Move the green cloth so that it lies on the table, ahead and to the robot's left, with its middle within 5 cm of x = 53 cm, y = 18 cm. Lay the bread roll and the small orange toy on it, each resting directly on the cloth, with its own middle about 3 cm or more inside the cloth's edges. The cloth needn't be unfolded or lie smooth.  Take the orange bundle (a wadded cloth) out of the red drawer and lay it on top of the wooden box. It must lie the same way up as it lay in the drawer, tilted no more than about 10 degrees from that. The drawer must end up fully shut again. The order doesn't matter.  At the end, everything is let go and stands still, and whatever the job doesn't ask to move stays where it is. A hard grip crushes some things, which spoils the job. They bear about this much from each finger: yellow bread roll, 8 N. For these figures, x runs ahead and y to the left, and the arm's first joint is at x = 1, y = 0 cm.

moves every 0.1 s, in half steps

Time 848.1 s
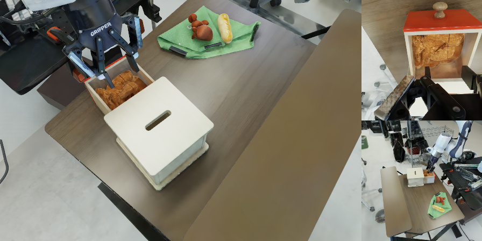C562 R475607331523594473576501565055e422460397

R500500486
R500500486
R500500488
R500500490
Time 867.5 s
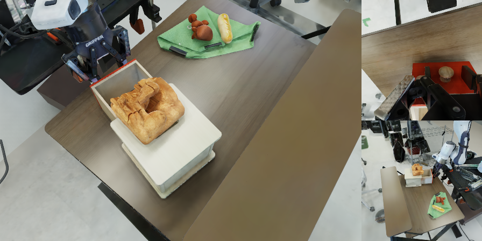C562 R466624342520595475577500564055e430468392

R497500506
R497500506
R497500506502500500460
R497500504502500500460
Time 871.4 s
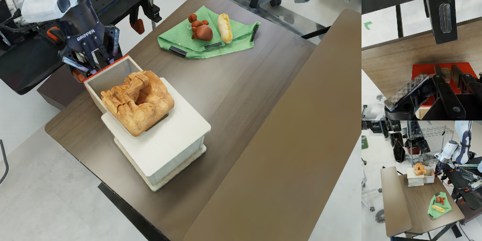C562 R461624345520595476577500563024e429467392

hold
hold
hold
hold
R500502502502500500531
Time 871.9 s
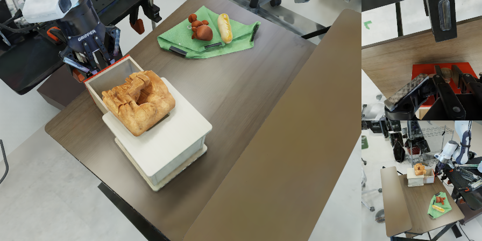C562 R461624345520595476577500563024e429468392

R500500502502500500531
R500500502502500500531
R497502504502500500522
R497502504502502500514
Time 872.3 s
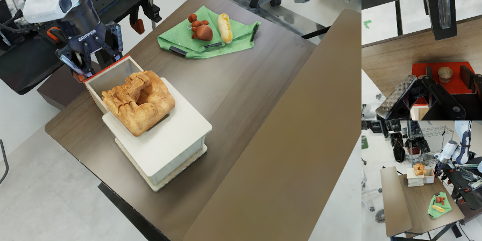C562 R462624345520595476577500564053e429468392

R495502503502502500505
R495502503
R495502503
R495502503
R495502503
R495502503
R497500504
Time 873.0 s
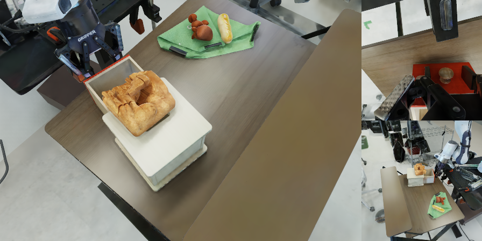C562 R461624345520595476577500563055e429468392

hold
R497476508
R494454513498500500500
R487410516494500497500
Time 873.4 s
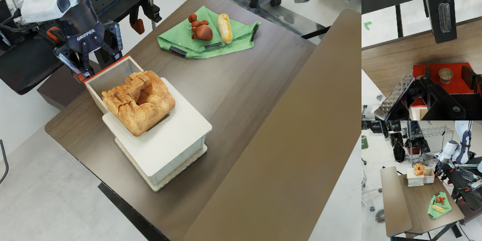C562 R461623346520595476578500563055e428466393

R482372521493500495500
R493348505493500495500
R504336486494500497500
R525344457
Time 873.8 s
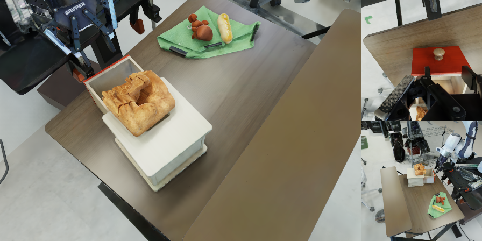C562 R462606345523594474577499563055e418455403

R543356436
R547384424
R551412419
R557432420
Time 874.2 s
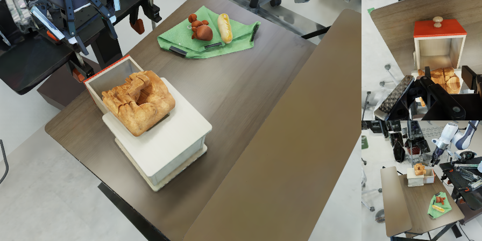C562 R468589336522594472578500563055e407448410

R563450423
R564464429
R563476435
R558486442
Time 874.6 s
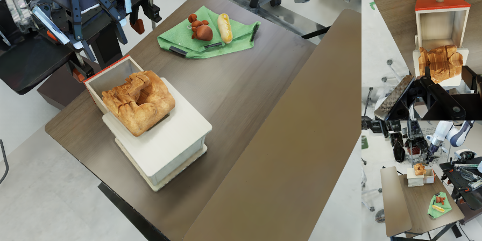C562 R475583326521593471578502562055e407449409

R547496457
R544500465
R543502470
R541500472
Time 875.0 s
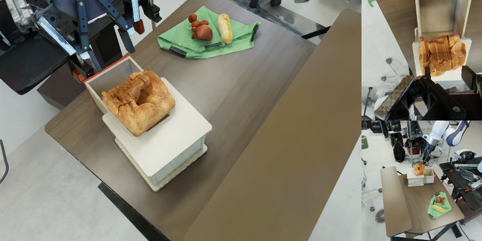C562 R478582322521594472579501562055e407451405

R539500474
R536500475
R534500477
R532500479
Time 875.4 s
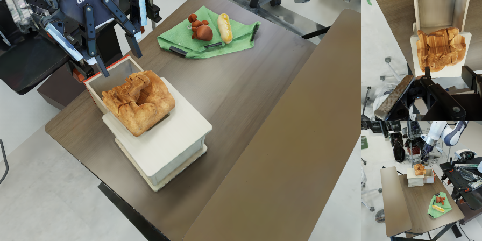C562 R481582319522594472579500562055e408452403

R528500478
R523502483
R520502487
R518502491
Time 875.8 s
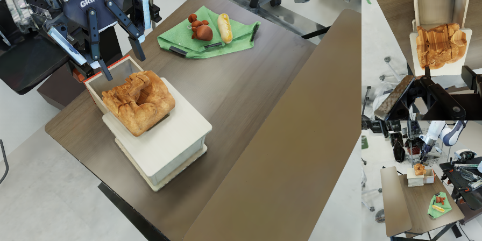C562 R482582318522594472579500562055e408453402

R517502493
R515502492
R515502492
R515502494
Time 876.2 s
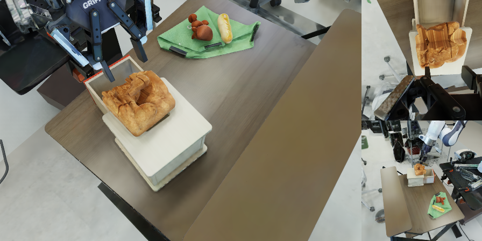C562 R483582317522593472578500562055e409453402

R511500496
R506500499
hold
hold
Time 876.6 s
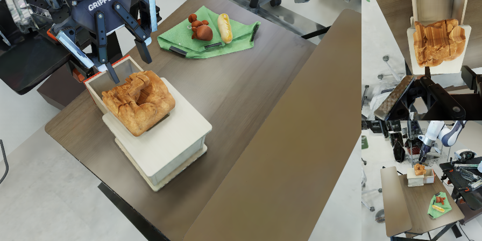C562 R485582316522593472578500563055e410453401

hold
hold
hold
R496518501
R494538501500498500500
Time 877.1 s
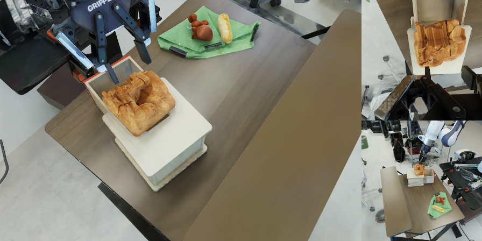C562 R484583316522594473578500563055e410454401

R496550501
R500554500
R507550497
R509542495497500495500
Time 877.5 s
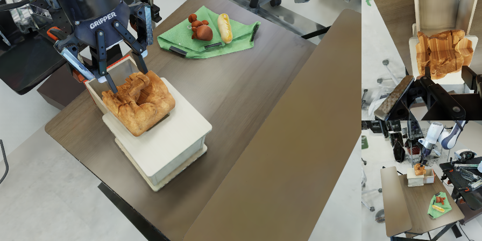C562 R482590317521594474577501564055e412456397

R511528494497500495500
R513514494495500495500
R513504494495502495500
R513500496497502493500
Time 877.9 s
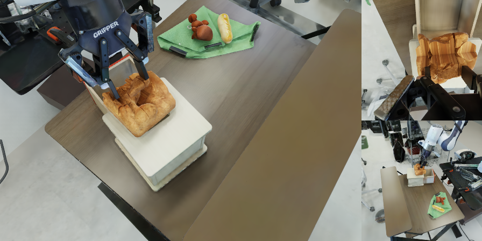C562 R482593317520594474576501564055e413458396

R511500498497502493460
R511500498497502493460
R508500499497502495460
R502504500498500498460
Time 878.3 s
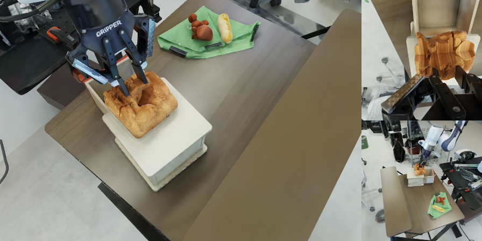C562 R484593316522594472577500564032e413458395

R498504500500500498467
R498502502500500500469
R498500502500500500469
R498500502500500500469
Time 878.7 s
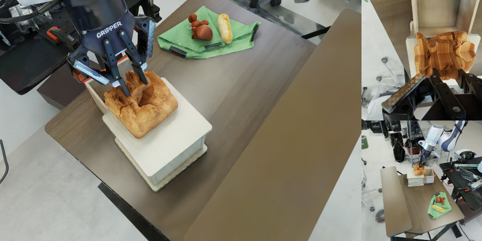C562 R484593316523593472577500564032e413458395

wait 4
R498486502
R498472502
R498456500
R500440500
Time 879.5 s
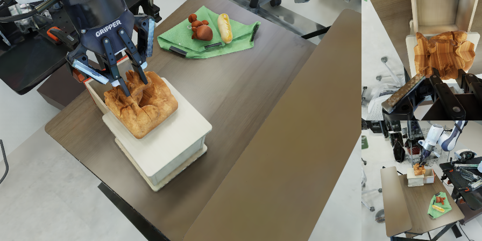C562 R484591316524593472577499563031e412458395

R500428500
R498422502
R495438505503498507490
R492456509503498507490
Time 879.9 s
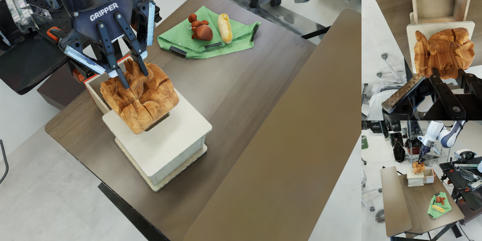C562 R485583314525592471578499563029e410455398

R492474511503498507490
R500500500500500500474
R500500500500500500482
R500500500500500500489
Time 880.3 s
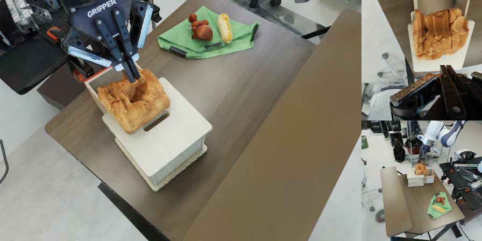C562 R485583314524593471578499563003e409455399

R502498500500500500494
R504496501
R506494501
R506494501
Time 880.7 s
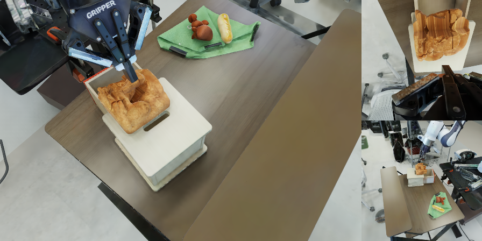C562 R485583314524593471578499563000e409455399

R506494501
R506494501
R504494501
R504496501
R500496500
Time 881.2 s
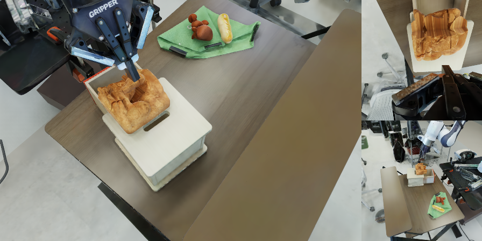C562 R486583314525593471578499563000e410455399

R500496498
R498496498
R498496500
R496496499
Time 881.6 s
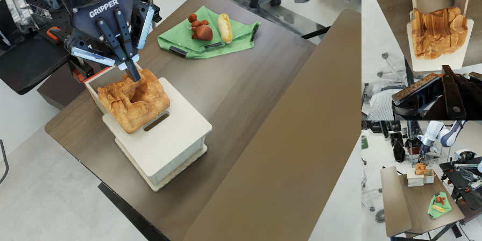C562 R486582314525592471578499563000e410455399

R498498502
hold
R497500504
R497500504
R497502504
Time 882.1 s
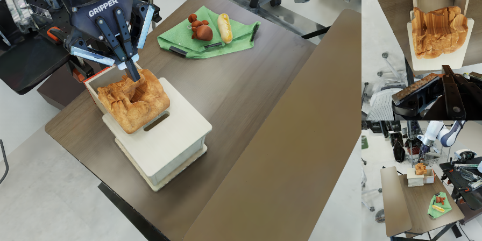C562 R486582314525592471578499563000e410455399

R492506509500498502540
R489512517502498502540
R484514522502498502540
R484514522502498502540
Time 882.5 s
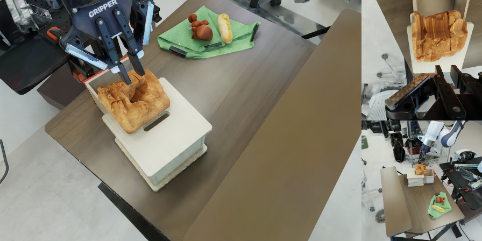C562 R485584315524593472577499564026e410454399

R485512520500498502534
R485510518500498502525
R487508516500498502516
R489508517498498502507
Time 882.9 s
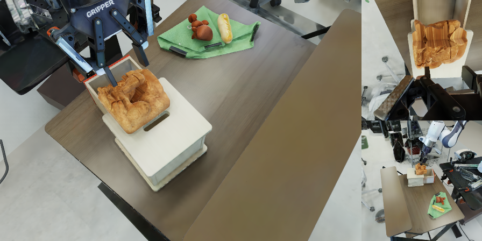C562 R483585318523594473577500564056e410454400

R492506513
R494504509
R497500508
R497500504
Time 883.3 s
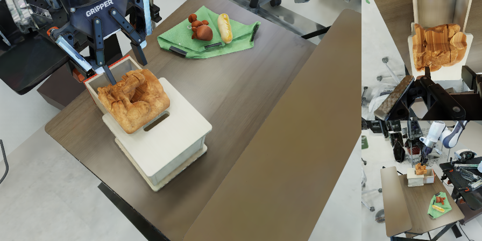C562 R482586319522594473577500564055e410454401

hold
hold
hold
hold
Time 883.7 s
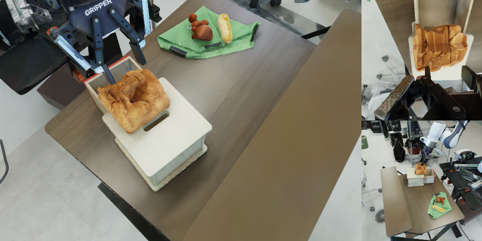C562 R482586319523593472576501565055e410454401

hold
hold
hold
hold
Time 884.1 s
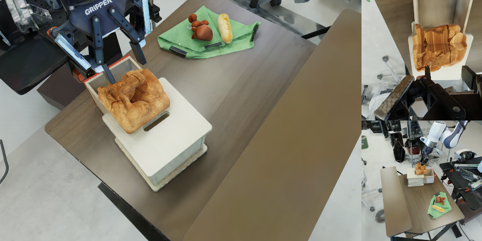C562 R482586319523593472577501564055e410454401

R500510500
R498520500502502500500
R498528500
R500534498
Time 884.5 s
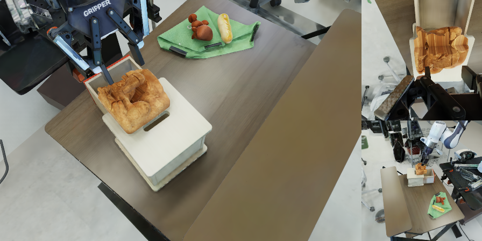C562 R481587319522593472577501564055e410454401

R505532497
R507532497
R507532495
R509528495
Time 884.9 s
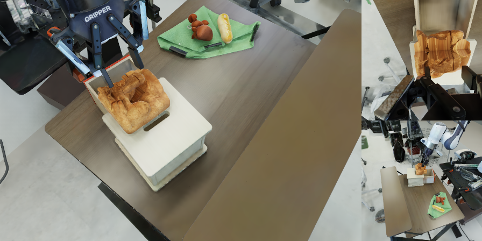C562 R480590319522593472577501563055e411455399

R509530495
R509530493
R509528493
R509524493
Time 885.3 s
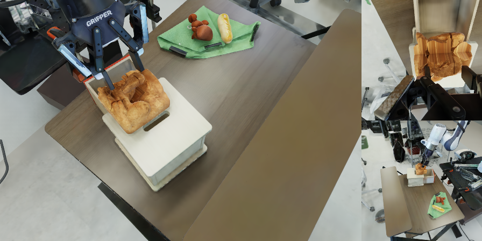C562 R480592320522593472577501563055e412456399

R509520491
R509516491
R509514491
R509514491
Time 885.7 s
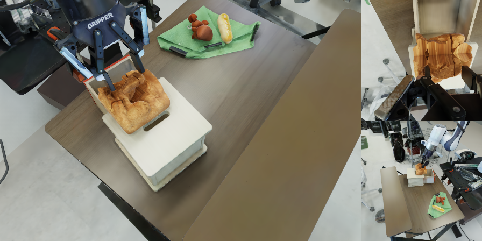C562 R481593320522593472577501563055e413456398

R509510491
R507508493502500498460
R503504496502500498460
R500502500502500500460
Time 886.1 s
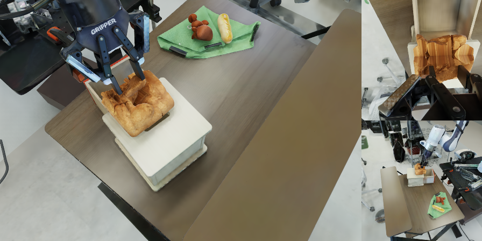C562 R482594318523593472577500563038e413457396

R499502504502500500460
R497502506502500500467
R497502506502500500469
R497502506502500500469
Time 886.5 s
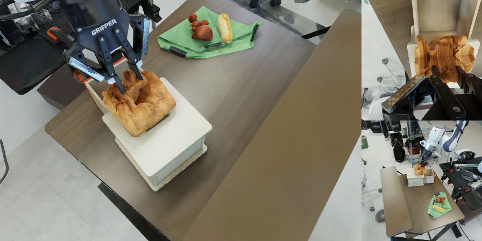C562 R482594318523593472577500563032e413458396

R497500504502500500469
R497500504
R497500504
R495500503
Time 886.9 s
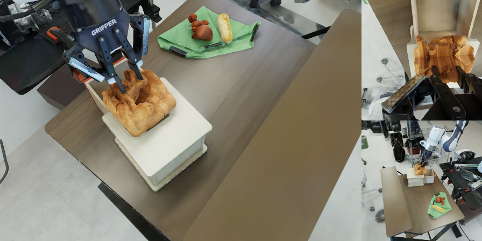C562 R482594318523593473578499563032e413458396

R495500503
R495500503
R495500503
R495500503
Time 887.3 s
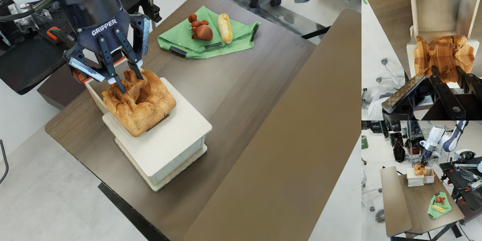C562 R482594319523593473577499563032e413458396

R495500503
R495500503
R495500503
R496500501
R496500501
R496500501
R496500501
R496500501
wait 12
R503490496
R503480494
R508472491
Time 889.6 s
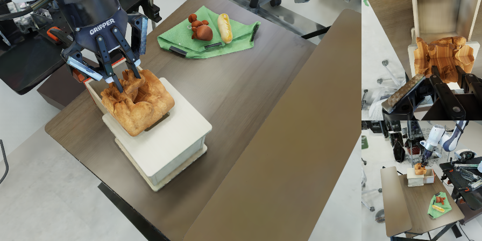C562 R481594319522594474578500563031e412457396

R514462490
R523456485
R530452478
R537450471
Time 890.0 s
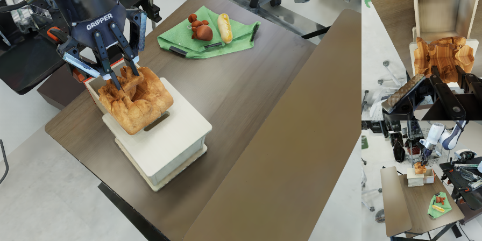C562 R481590318521594474578500563031e411456398

R542452466
R545456461
R545460457
R540468464
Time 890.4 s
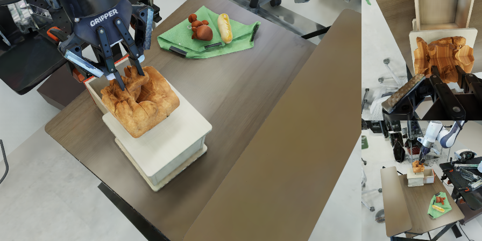C562 R484586315521594474578500563031e411456398

R540474464
R540482466
R542486466497498495490
R542490468499498494490
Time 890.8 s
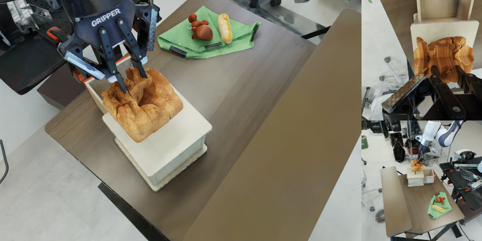C562 R485584312520594473578501563031e411456398

R543492470499498494490
R545492471
R546492469
R545492471
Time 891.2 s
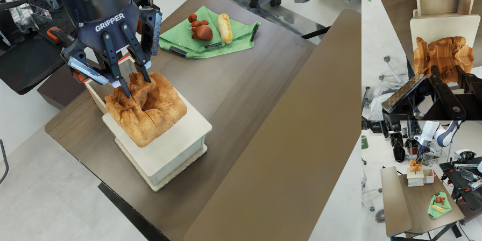C562 R487584310521594473578500562031e412457396

R541492474
R538492480
R535492483
R535492485
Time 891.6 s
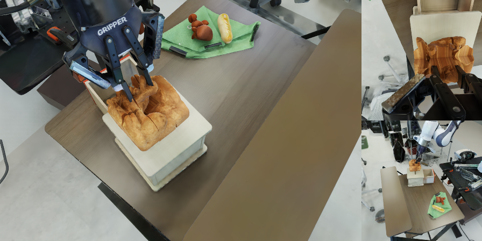C562 R488584308521594473578500562031e412458395

R534492487
R530494489
R520498491
R509500495
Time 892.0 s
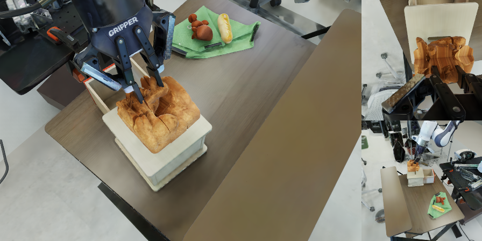C562 R492583307523594473577499563031e413459394

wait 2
R496498501
R496498501
R496498501
R496498501
R496498501
R496498501
R496498501
R496498501
R493508505
R490518511
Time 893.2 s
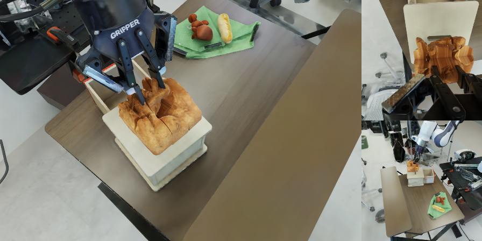C562 R492583307523594473577499563031e413459393

R488530514
R488538514498502500490
R494532511
R501528506
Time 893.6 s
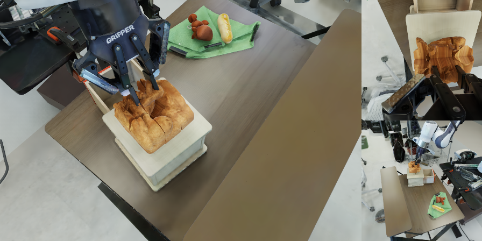C562 R490587308522594474578499563031e413460393

R505526505
R506520503
R506522501
R508522501
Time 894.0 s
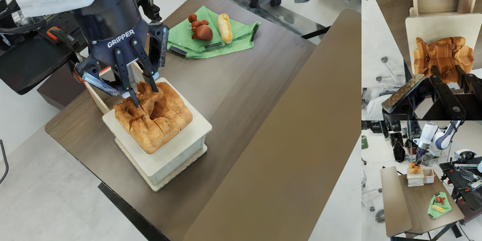C562 R489589309521594474577500563031e414460393

R508520499
R508522499
R508524499
R510522500
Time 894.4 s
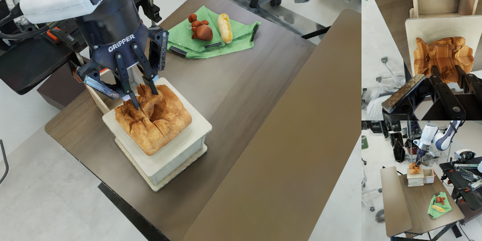C562 R489591309521594474578500563031e415461392

R510518500
R510512500
R511508498
R511506498
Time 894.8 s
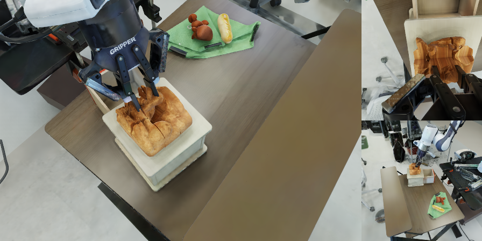C562 R489593309522594474578500563031e415462391

R508506499496502497514
R506506501498502498514
R502504500500500500514
R500502500500500500507
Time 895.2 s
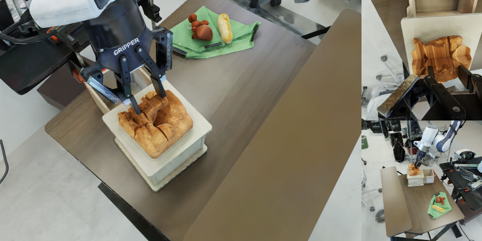C562 R491593309523593472578499563046e416462391

hold
hold
hold
hold
